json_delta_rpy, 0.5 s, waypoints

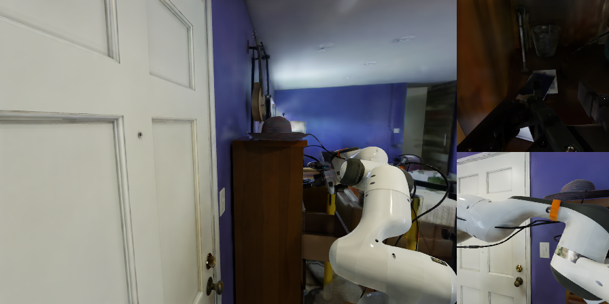R 670 360 -276, -26 93 -25, 97 26 -5, 44. Camera -623 96 101, 87 47 -13, 47 -88 -3

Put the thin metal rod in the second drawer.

{"arm": {"position": {"x": -58.2, "y": 141.0, "z": 26.5}, "rotation": {"roll": 7.6, "pitch": 10.6, "yaw": 12.6}}}
